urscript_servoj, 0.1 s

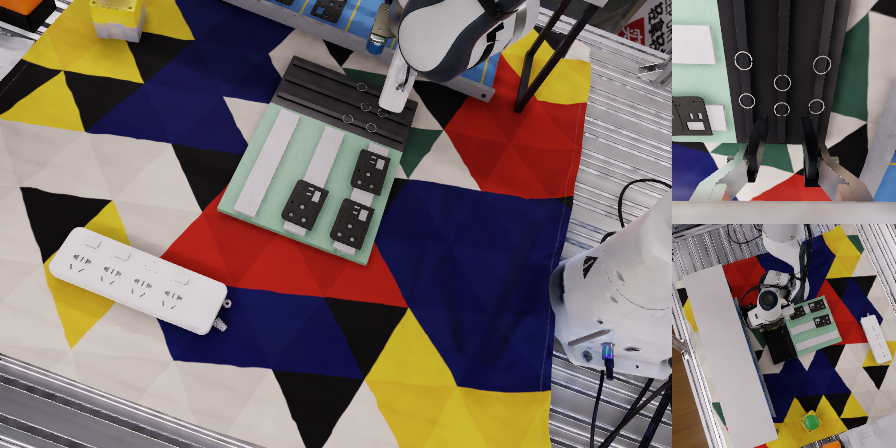R joints -21 13 -8 -149 5 160 9, 376 -219 55, -1 1 -100, 3 -100 -1, 28. Camera 399 423 743, -1 -49 -87, -94 -30 18
servoj([-0.3742, 0.2230, -0.1349, -2.5943, 0.0834, 2.7958, 0.1595])
rq_move(166)

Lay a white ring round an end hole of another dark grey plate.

servoj([-0.3775, 0.2550, -0.1330, -2.5702, 0.0842, 2.8226, 0.1772])
rq_move(169)
